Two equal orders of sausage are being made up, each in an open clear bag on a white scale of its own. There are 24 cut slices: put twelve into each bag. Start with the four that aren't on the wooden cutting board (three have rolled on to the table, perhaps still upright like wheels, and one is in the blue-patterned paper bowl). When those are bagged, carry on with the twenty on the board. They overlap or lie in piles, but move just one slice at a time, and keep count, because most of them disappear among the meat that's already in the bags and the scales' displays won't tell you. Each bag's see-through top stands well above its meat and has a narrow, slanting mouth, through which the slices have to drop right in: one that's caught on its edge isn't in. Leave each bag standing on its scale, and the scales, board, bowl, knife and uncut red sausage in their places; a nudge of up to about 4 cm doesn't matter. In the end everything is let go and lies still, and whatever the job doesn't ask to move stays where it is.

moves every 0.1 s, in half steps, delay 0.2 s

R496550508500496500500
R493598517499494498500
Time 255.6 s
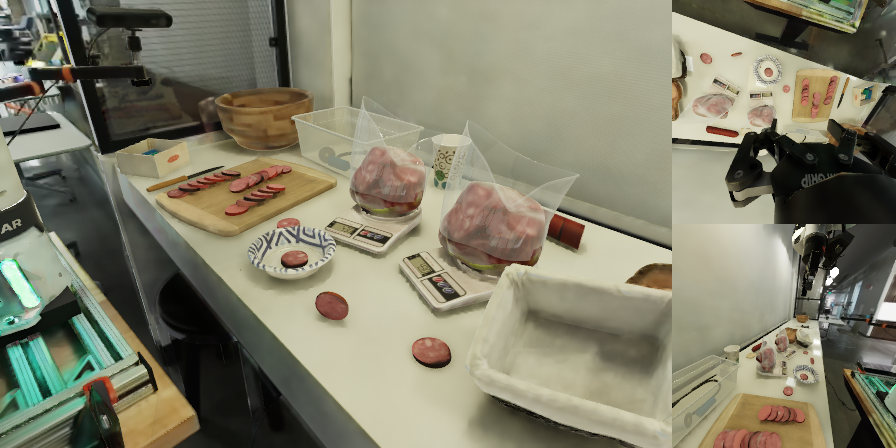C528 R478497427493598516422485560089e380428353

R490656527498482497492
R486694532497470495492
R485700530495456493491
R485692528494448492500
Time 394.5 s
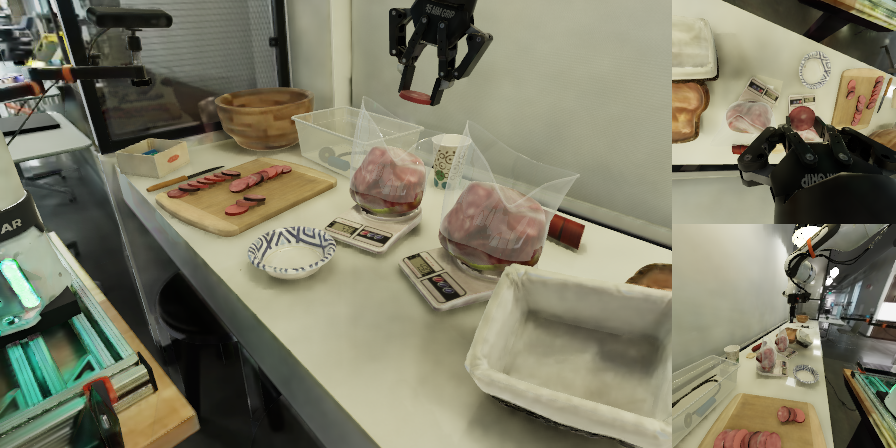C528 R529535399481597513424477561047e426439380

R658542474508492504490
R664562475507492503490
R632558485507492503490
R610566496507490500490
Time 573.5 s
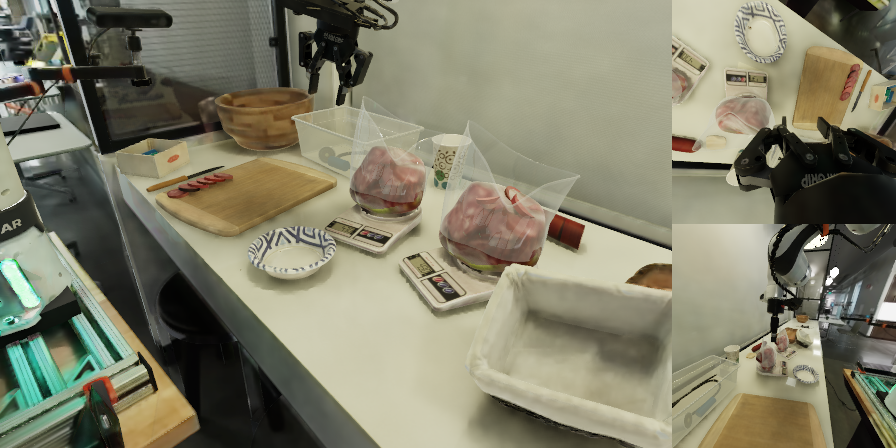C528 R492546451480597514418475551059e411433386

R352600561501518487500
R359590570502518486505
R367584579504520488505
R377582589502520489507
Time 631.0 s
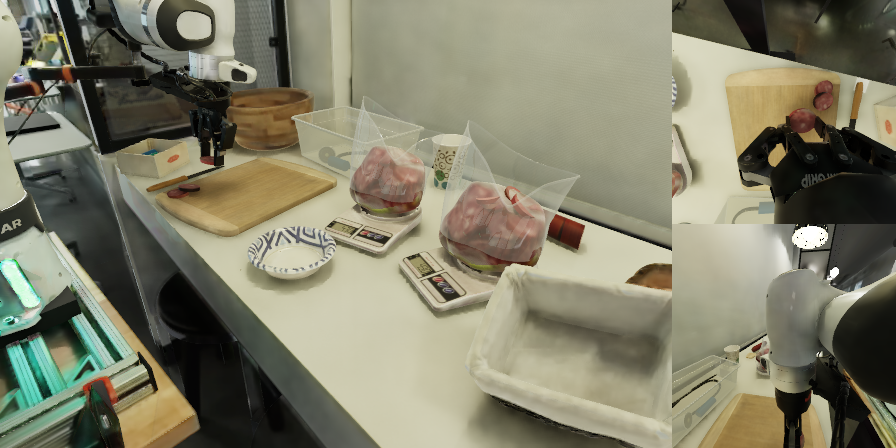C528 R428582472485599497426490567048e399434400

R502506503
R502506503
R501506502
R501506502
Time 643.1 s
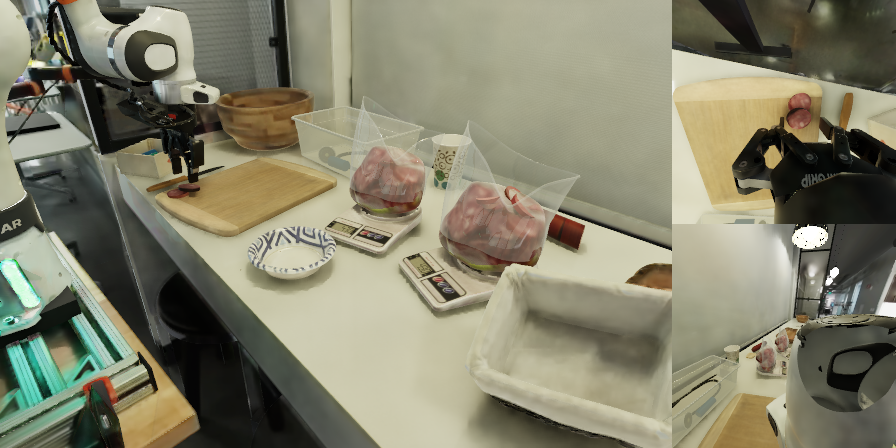C528 R408595479493600499426495567066e393440411

R515522511502500489500
R517516510503500493500
R516512513504500495500
R515512511504500495500
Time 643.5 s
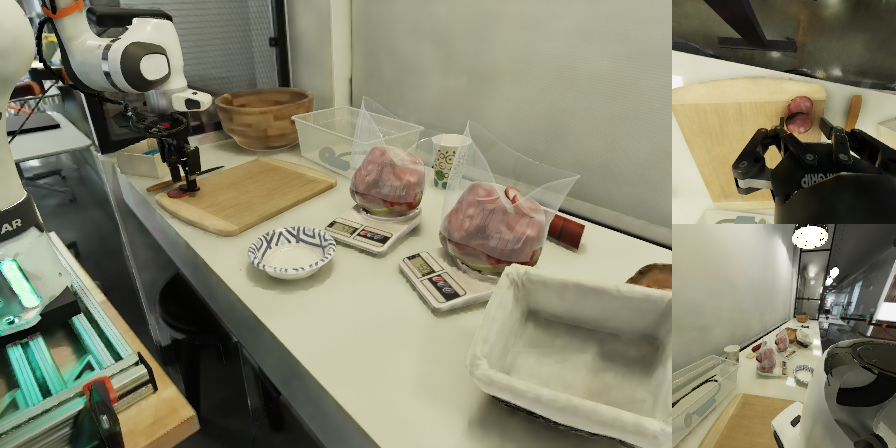C528 R407599479499600499426500568066e389442414

R514512512504500495500
R514512512504500495500
R510512510
R506510508
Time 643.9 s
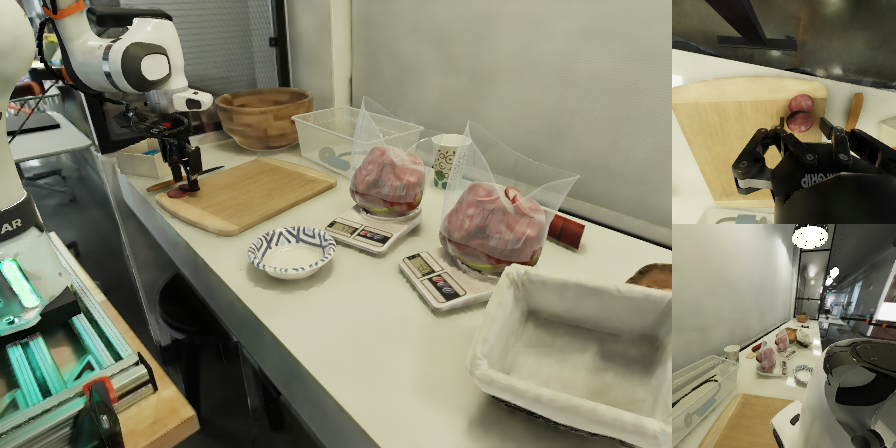C528 R408599479500600500427500568066e389442415

R500508507
R500504507
R500500507
R501498504
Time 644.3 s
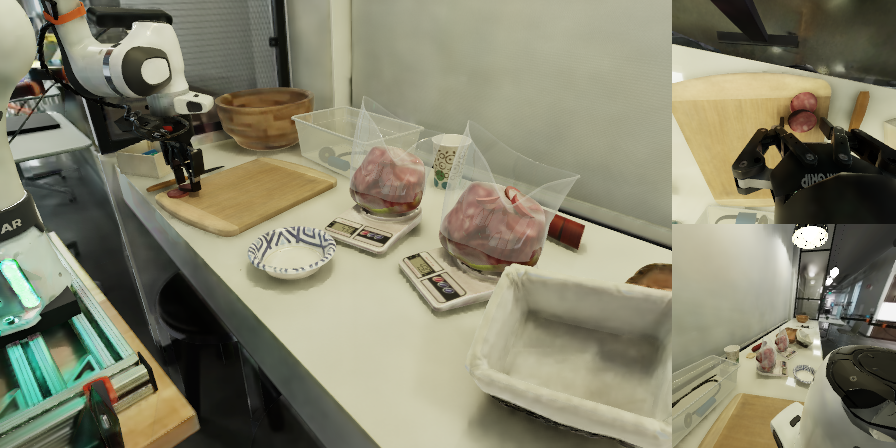C528 R409601480501600501426500568066e389443416

hold
hold
hold
hold
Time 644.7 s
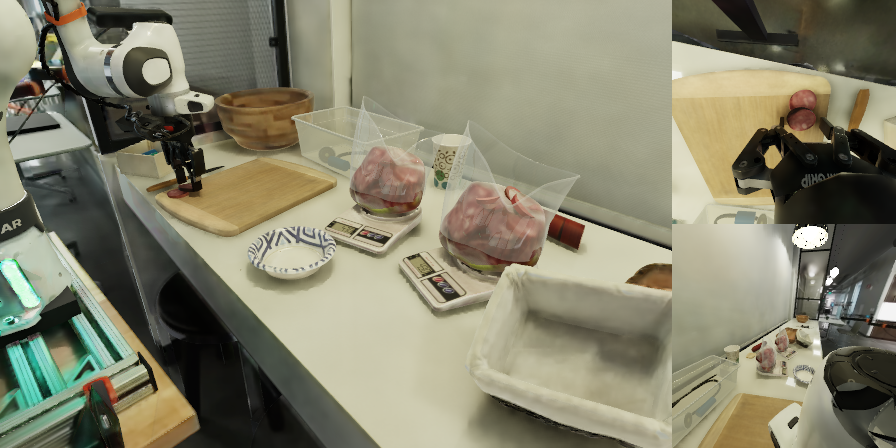C528 R410601481502600501426500568066e389443417

hold
hold
hold
hold
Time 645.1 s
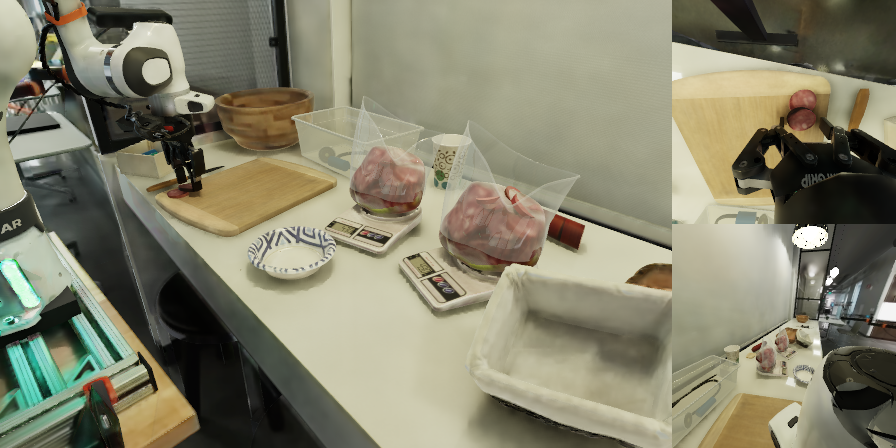C528 R410601481502600501427500568066e389443417

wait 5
R498498497498498501460
R499498498498498501460
R502482496503498500460
R507464495507498500460
R530438476516500501460
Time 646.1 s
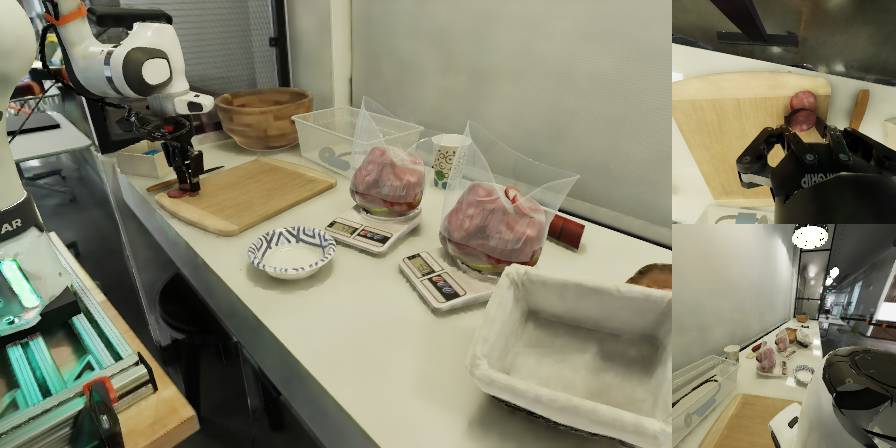C528 R410601480501600501427500568050e389443416

R554414455524500503460
R575404437521500502460
R583402424517500500490
R567416436512500499490
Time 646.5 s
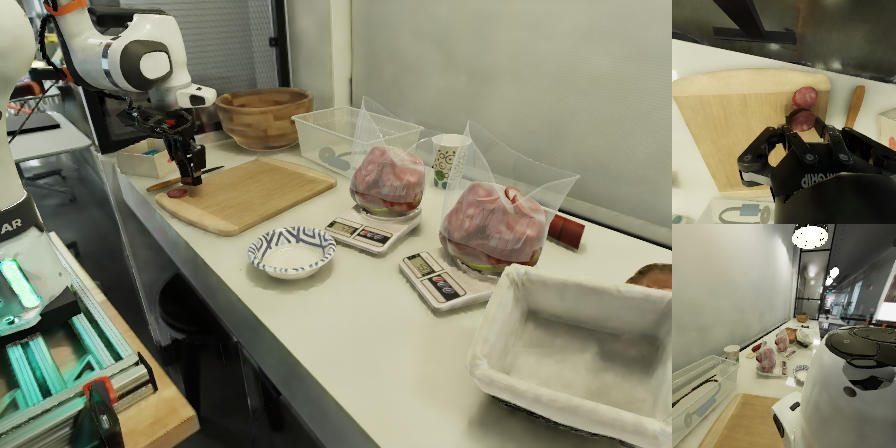C528 R413595479500600506427496568048e390440411

R545436449507498500490
R521460463
R507478475
R503488483
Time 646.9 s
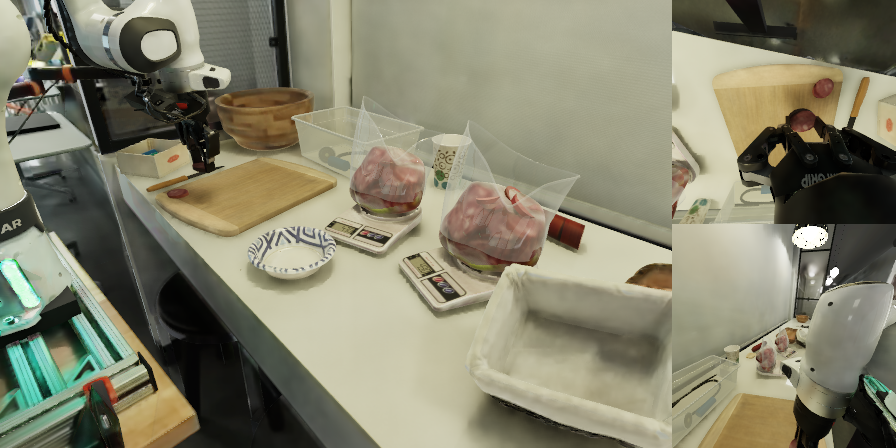C528 R423585472500599511428492568048e394433398

R505492487
R506494488
R507492490
R507492493
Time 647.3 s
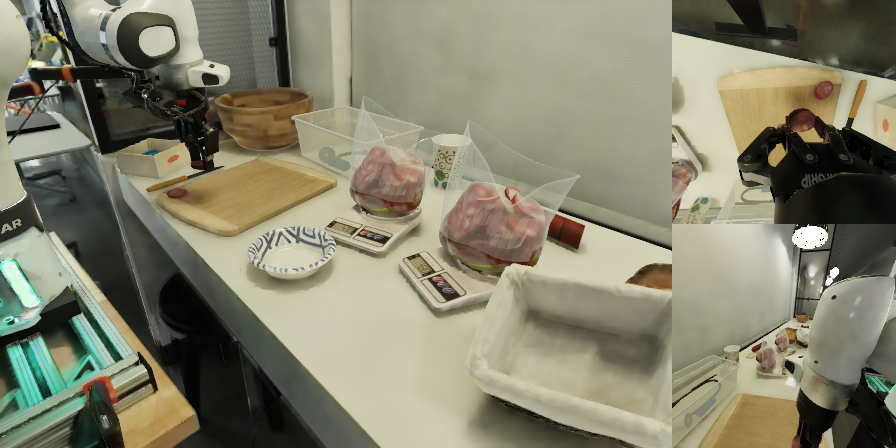C528 R423583470499599512427492568048e394432395

R505494497
hold
hold
hold
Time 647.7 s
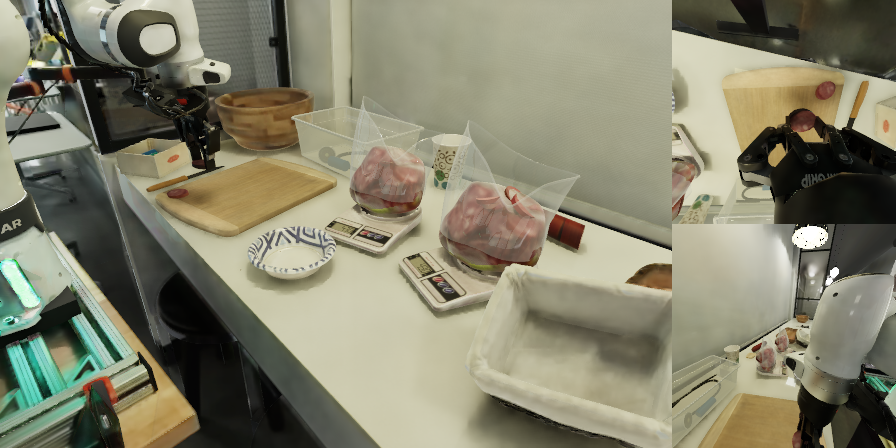C528 R424582469500599512426492567048e395431394

hold
hold
hold
hold
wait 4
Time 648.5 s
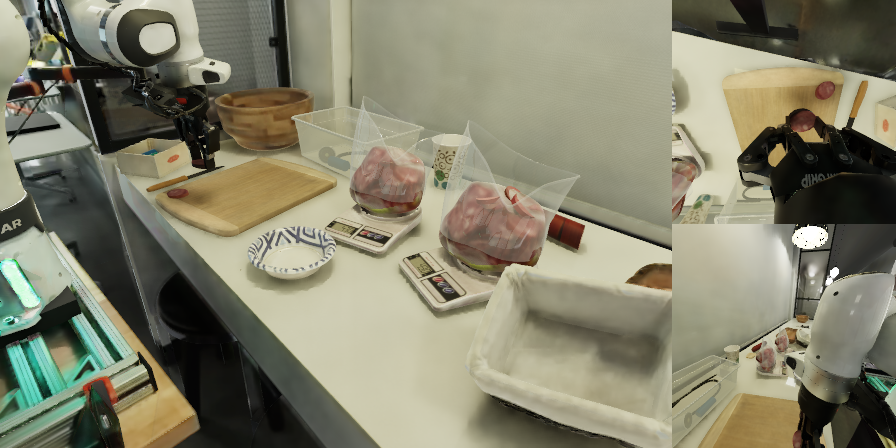C528 R424582469500599512426492567048e395431393

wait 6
R538480463
R576460424
R622432382502496503490
R650408352504492509490
R651396357508488514490
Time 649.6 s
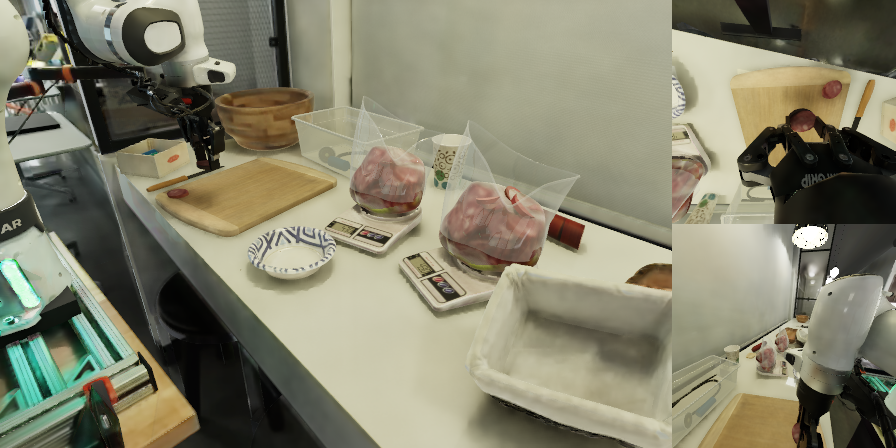C528 R430581465501599510427494568048e396431390

R642394375512486516490
R636398404513482518490
R640404431512480516490
R653408456512482516490
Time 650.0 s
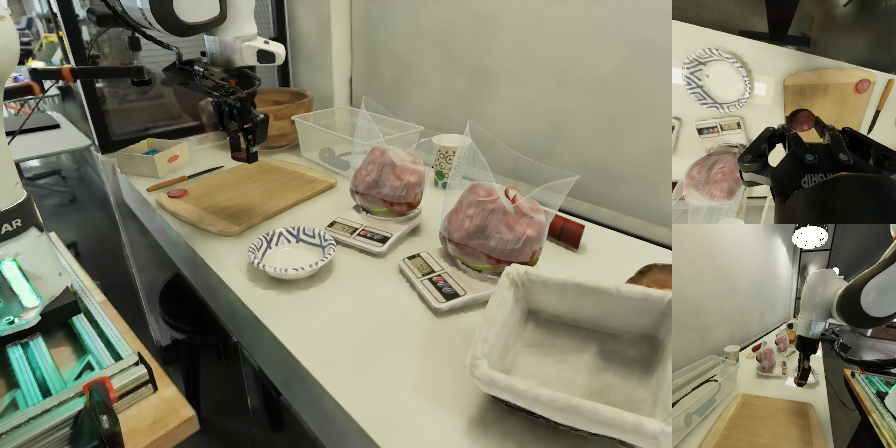C528 R452571446495599510426490567048e399428374

R661414475510482517490
R672420494509482516490
R681428507505482514490
R690440523502484510490
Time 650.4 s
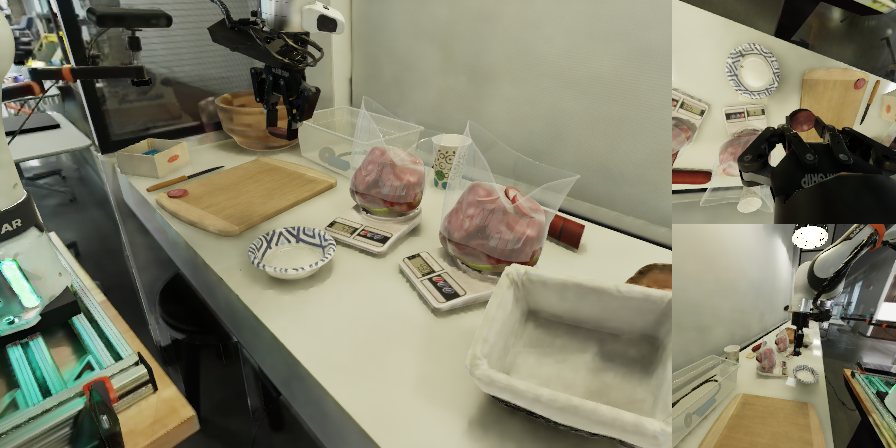C528 R476555433485598515424479561048e401428369

R693448535500486507490
R694468546500488503490
R693484555498490501490
R671522558500490500490
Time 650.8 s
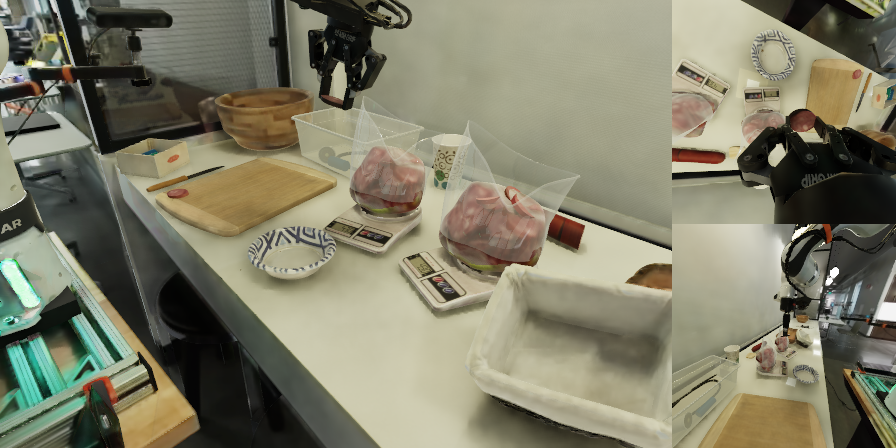C528 R497544433479596517423473558048e409431382

R652556559500490500490
R603596552501490502490
R564618543503492500490
R518626536506492501490
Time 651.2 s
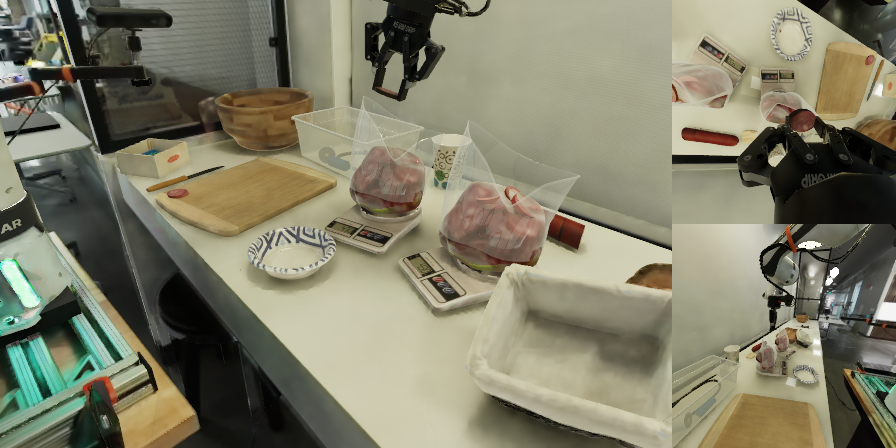C528 R522544439478597514422474557048e424444399

R489622532508494497490
R486588532509494496490
R484556529511496495490
R495516521511496495490
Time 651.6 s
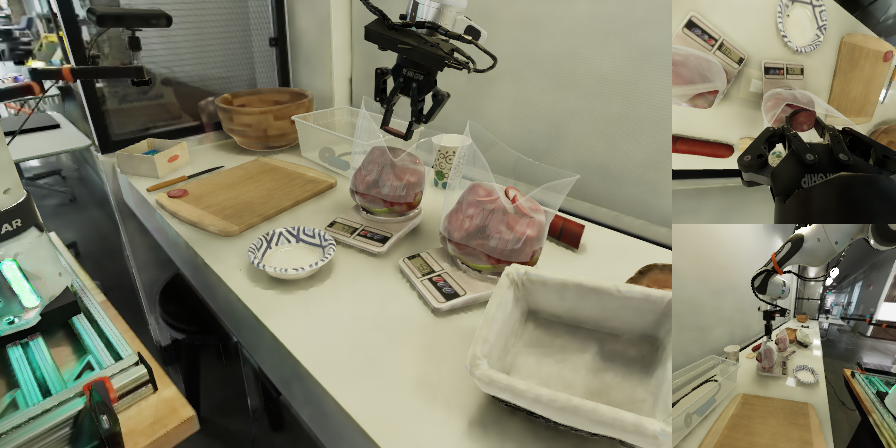C528 R524562442475596511422473557048e432454407

R503492515510498493490
R508486511510498493514
R510488510510498493512
R510490510510498493512
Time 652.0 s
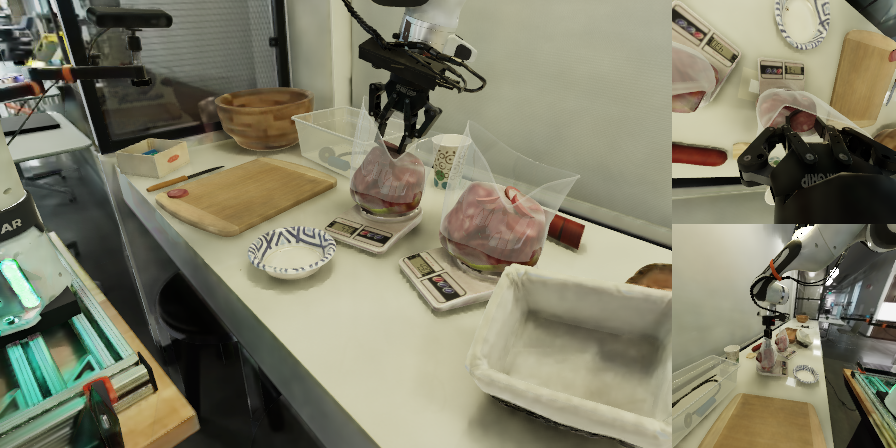C528 R522567443475596511422473556048e432455408

R507492510510498493505
R507492510510498493500
R507492510510498493500
R503494508509498496500
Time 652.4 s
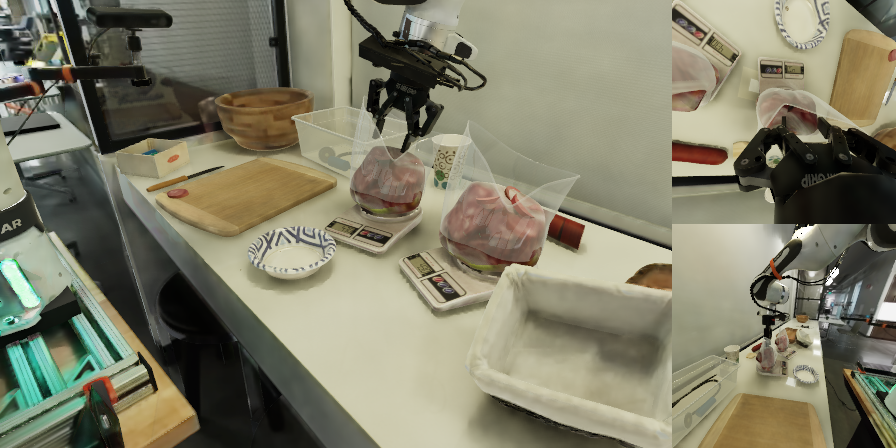C528 R522566444475596512422473556060e432455408

R499496506506498498500
hold
hold
hold
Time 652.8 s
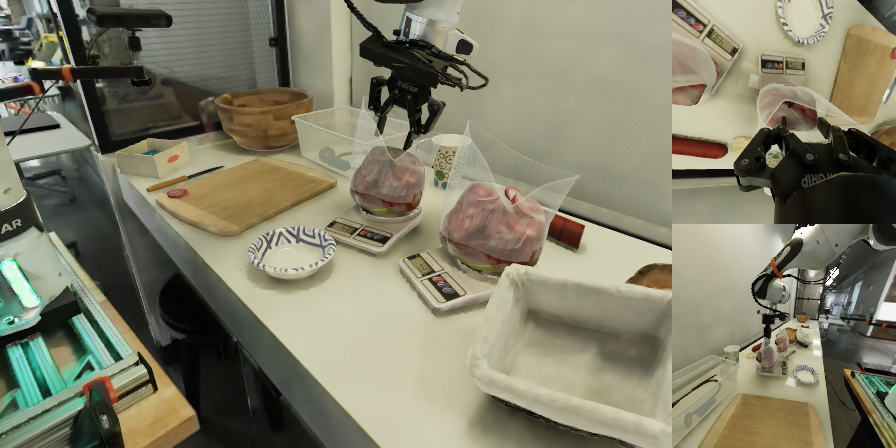C528 R523566444477596514421473555060e431454407

hold
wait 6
R512454489
R525406480
R515370477
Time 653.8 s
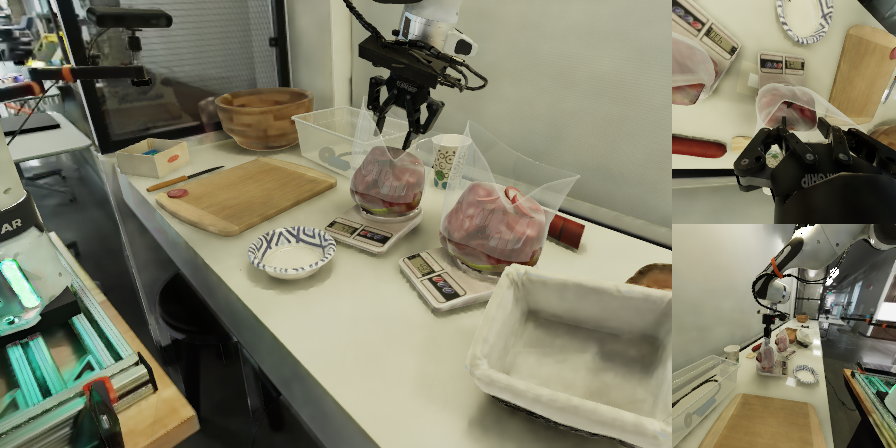C528 R523565445477596515420472554060e431453407

R502346474
R441384485
R387428499495502503500
R325482509492502503500
